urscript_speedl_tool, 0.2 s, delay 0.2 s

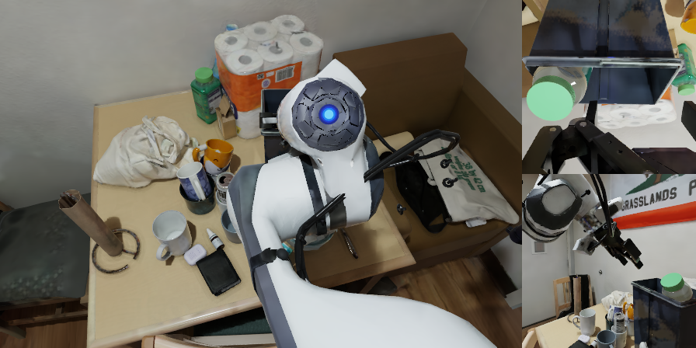R 69 481 460, 2 74 67, -100 2 1, 80. Camera 919, 0 82 57, 100 0 0

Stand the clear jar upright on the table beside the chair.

speedl(in_tool([-0.022, -0.154, -0.001, -0.07, 0.15, -0.03]), a=5)
rq_move(24)
